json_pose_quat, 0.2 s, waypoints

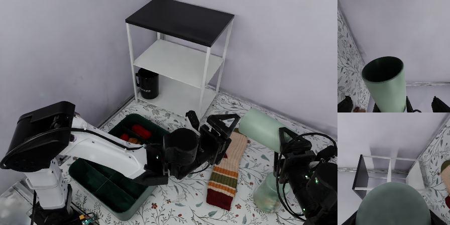R 430 -32 231, 78 62 -10, 0 -16 -99, 72. L 384 91 239, 95 -30 -2, 1 -4 100, 94. Camera -49 -8 755, 56 38 -73, 56 -83 0
{"right": {"position": [0.430, -0.032, 0.231], "rotation": [0.584, -0.686, 0.282, -0.329], "gripper": 0.072}, "left": {"position": [0.384, 0.091, 0.239], "rotation": [0.557, 0.584, 0.411, 0.423], "gripper": 0.094}}

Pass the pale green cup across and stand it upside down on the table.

{"right": {"position": [0.440, -0.038, 0.217], "rotation": [0.497, -0.783, 0.166, -0.335], "gripper": 0.030}, "left": {"position": [0.390, 0.149, 0.222], "rotation": [0.429, 0.633, 0.409, 0.498], "gripper": 0.095}}
